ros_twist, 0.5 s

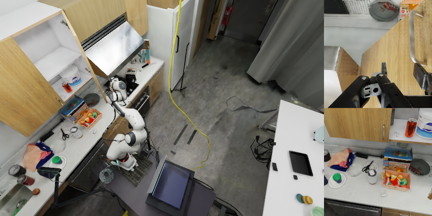R 407 -341 655, 78 1 -63, -7 100 -7, 45. Camera -697 215 1871, 35 -47 -81, -80 -60 0

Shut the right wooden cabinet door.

twist: {linear: {x: 0.075, y: 0.153, z: -0.001}, angular: {x: 0.01, y: 0.07, z: 0.03}}
gripper: {position: 0.045}
